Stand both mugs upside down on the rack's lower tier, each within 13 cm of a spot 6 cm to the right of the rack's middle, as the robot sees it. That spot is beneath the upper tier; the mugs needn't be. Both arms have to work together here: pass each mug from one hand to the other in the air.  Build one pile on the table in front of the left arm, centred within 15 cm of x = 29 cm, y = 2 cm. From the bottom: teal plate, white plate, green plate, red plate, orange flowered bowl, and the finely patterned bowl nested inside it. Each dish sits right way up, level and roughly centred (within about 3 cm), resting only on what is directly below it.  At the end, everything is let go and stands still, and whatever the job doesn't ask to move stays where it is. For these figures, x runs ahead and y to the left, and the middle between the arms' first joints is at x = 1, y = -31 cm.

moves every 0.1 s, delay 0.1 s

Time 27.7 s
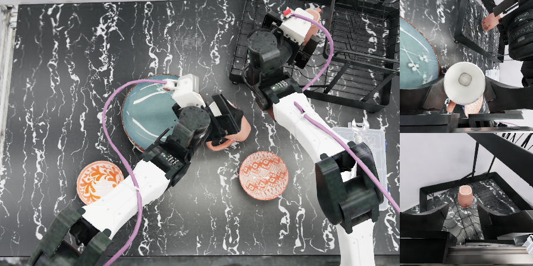C575 R561717372556518581581504442079 L516728324546549574574433499080

R478481476506497513500 L504436504509499472490
R477484474505495513500 L504436503509499471490
R476485469505494514500 L502436502509499470490
R473480466506493516500 L499435502509498468490
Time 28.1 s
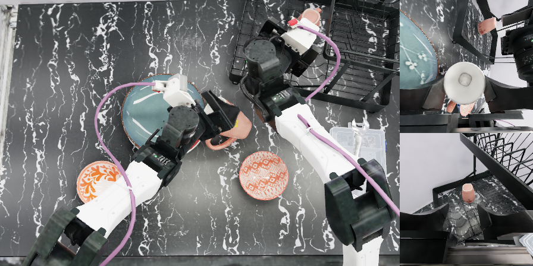C575 R556711364551520583582516445079 L514727325550545574564423504080

R471476465508493518500 L500433502509498467490
R474479468507494518500 L501431502509499468490
R477483466507494518500 L501429502509499467490
R478488464507493518500 L500428501510499467490
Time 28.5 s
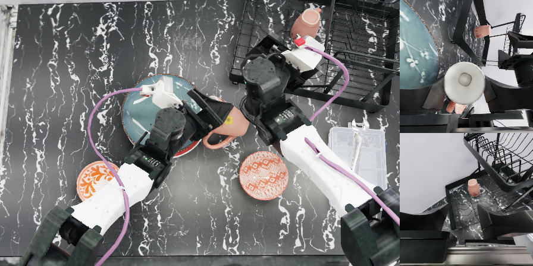C575 R549702354542520588581535453079 L511725326553540575549414511080

R481493466505494516500 L499430500510499468490
R479491465506493517500 L498431499510499468490
R478487465508493519500 L498430499510499467490
R481491467507493517500 L498430498510499469490
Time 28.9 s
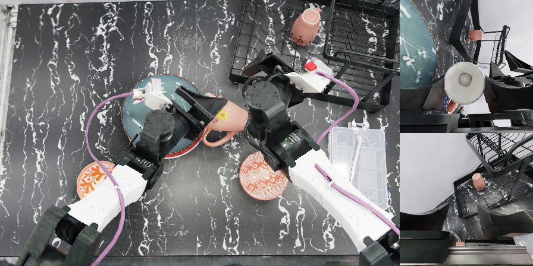C575 R544699342533522592578549460079 L509722327556533576532407517080

R480489466508493518500 L497430498510499468490
R479486467509493519500 L496429497510499468490
R480489469508494517500 L496431497511500469490
R477488467508493519500 L494431496510500468490
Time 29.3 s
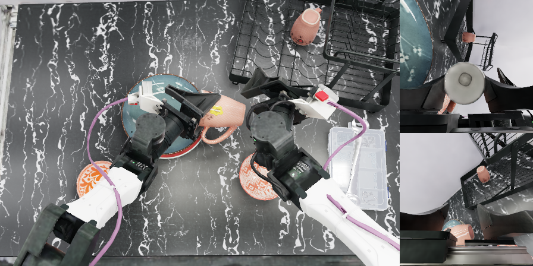C575 R540696330524520595571563469079 L506719328557525578513403522080

R475488467509493521500 L493431496510499466490
R479494474507494517500 L495436495510500470490
R475497476508494519512 L498441494511501477490
R472500478509494521512 L500447494512502483490
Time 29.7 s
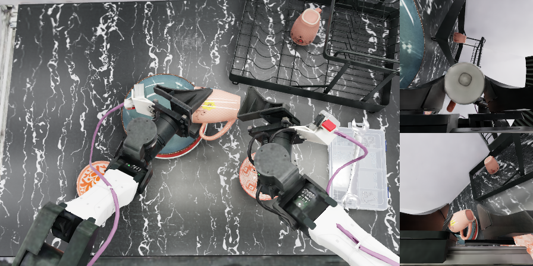C575 R535692320514516598561576479081 L504713328558516580494403523080

R467507479509493522509 L501452493512502487490
R466508483509493521500 L501455493512502488490
R471504490509495520500 L500457493512502489490
R480501497507498515500 L500459494512502491490
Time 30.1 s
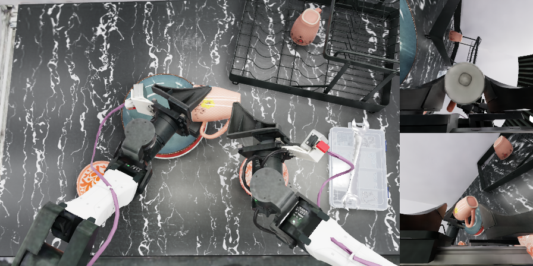C575 R526695314503510599547587490090 L504711328559512580489403523080

R482506498505498512500 L500462495511501492490
R483509499504499510500 L500466496510500494490
R483512498503498508500 L499476498508500496490
R483514498503498507500 L500489499504500498490
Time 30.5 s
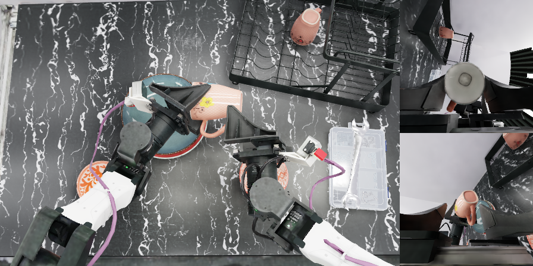C575 R522694313499505600537593496090 L504701327560501580483403514080

R485513498502499506500
R486512498502499505500 L501507501
R486512498502499505500 L501508501
R487513499502499504500 L500508502
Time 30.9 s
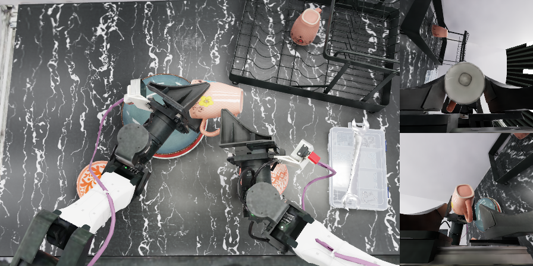C575 R519695312497502600531595499090 L504699327561498580481402512080

R490514500 L500508502
R492513500 L500507502
R494511500 L500507501
R495511500 L500507501
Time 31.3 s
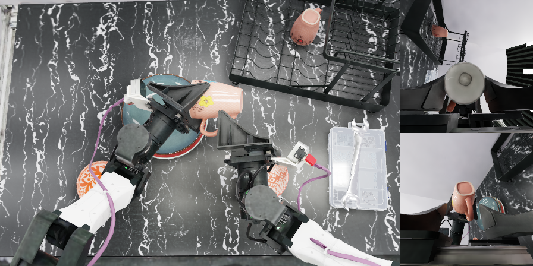C575 R518696311496500600528596501090 L504699327561498580481402512080

R495512501 L500507502
R495513501 L500507501
R495512501 L500506501
R497508500 L500505501
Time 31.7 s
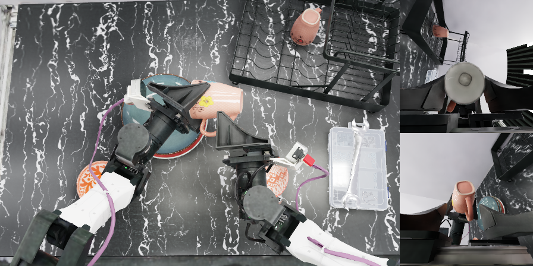C575 R517698311496501600529596500090 L504700327561499580482402513080

R499502500 L500504501
L500503501
hold
hold
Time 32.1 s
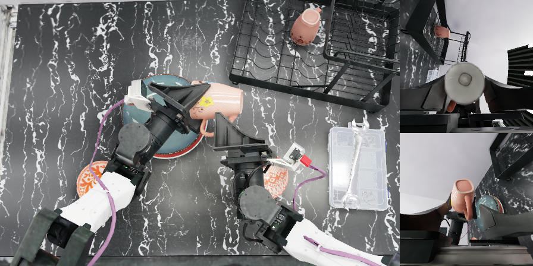C575 R516699311497501600530596500090 L504701327561500580483403514080

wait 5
R504499515498501499500
R507498529497501498500
R506498529497501498500
R503496536
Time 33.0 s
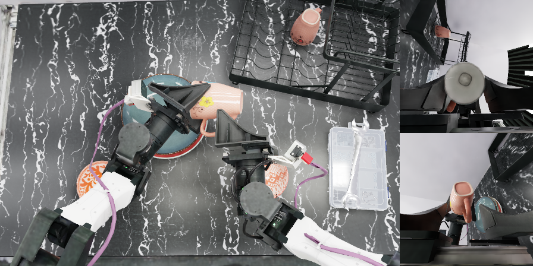C575 R519699316500503600530595498090 L504701327561500580483403514080

R496497536
R493497528499497500500
R495496519500497500500
R494495507500497500500
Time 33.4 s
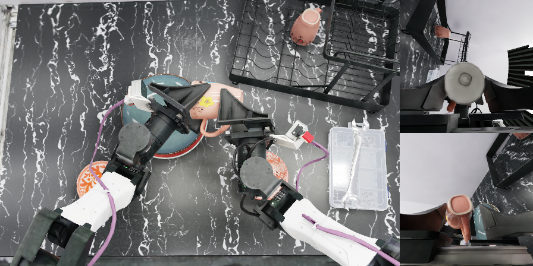C575 R520700324501504600531595496090 L504701327560501580483403514080

R495493504500497500500
R495493504500497500500
R495493504500497500500
R495493504500497500460
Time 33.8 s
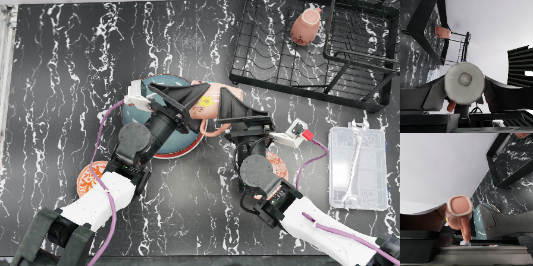C575 R519700325499504600531595496090 L504701327560501580483403514080

R498495503501499500460
R501497502500500500460 L501498500
R503501501500501500460 L501496500
R503501501500501500460 L501496500
